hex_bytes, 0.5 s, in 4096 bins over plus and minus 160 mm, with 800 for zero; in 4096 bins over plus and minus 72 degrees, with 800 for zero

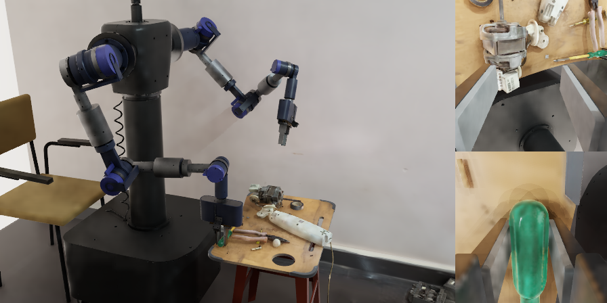R -22 919 1541, 0 100 1, -92 0 39, 23. L 232 651 1901, -17 90 -40, -36 -43 -83, 41. Camera 937, 0 34 94, 100 0 0

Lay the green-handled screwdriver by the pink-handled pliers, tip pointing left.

7EC80380C7F2801804E4E8008008008008008008E8
